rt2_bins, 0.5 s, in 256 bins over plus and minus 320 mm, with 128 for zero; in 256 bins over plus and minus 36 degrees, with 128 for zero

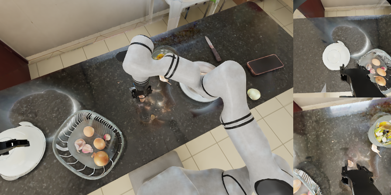R 407 -73 44, 7 -1 -100, -14 -99 0, 47. L 376 403 143, 8 4 -100, -3 -100 -4, 61. Camera 180 11 645, 32 -15 -93, -43 -90 0

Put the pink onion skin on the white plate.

0 128 128 118 129 128 128 105 128 128 128 128 128 128 0
